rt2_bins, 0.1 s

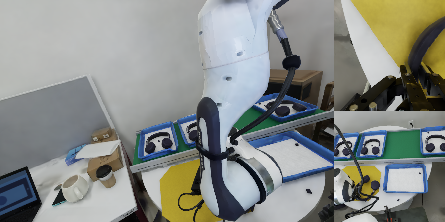R 351 127 21, 2 0 -100, 71 -71 1, 16. Camera 58 315 599, 90 -17 -40, -28 -93 -24

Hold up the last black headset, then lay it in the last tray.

0 128 128 128 128 128 128 255
